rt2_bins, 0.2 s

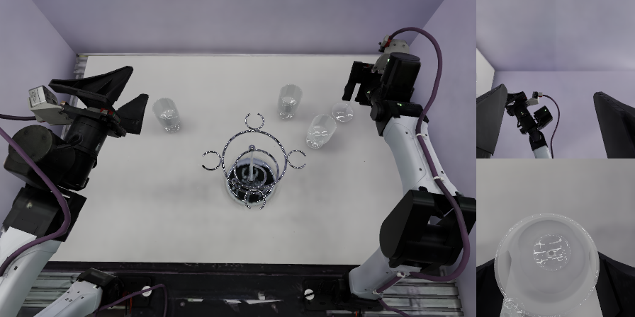R 537 -368 161, 81 -8 -57, -12 -99 -2, 78. L 371 166 403, 97 -25 -1, 1 0 100, 85. Camera 71 -37 850, 35 2 -94, 2 -100 -1

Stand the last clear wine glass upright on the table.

0 128 128 129 129 128 127 78 128 128 128 128 128 128 0
